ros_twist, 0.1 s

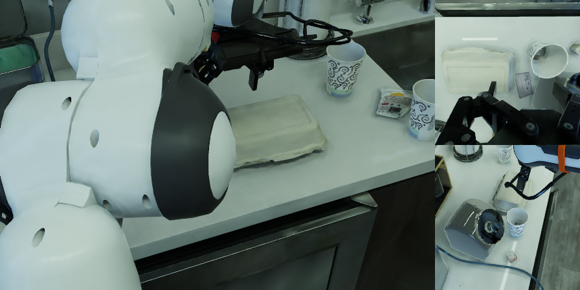R 603 -310 216, 11 1 -99, -4 100 0, 88. Camera -193 -38 859, 70 -22 -68, -30 -95 0

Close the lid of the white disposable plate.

twist: {linear: {x: 0.000, y: 0.000, z: 0.000}, angular: {x: 0.00, y: 0.00, z: 0.00}}
gripper: {position: 0.088}
